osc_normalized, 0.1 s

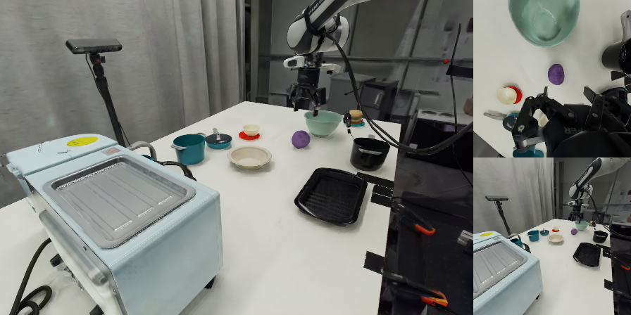R 558 -350 145, -3 -1 -100, -93 37 3, 88. Camera 294 533 427, 48 -74 -47, -84 -54 -2

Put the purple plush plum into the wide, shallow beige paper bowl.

[0.002, -0.005, -0.019, -0.005, -0.002, 0.011, -1.00]
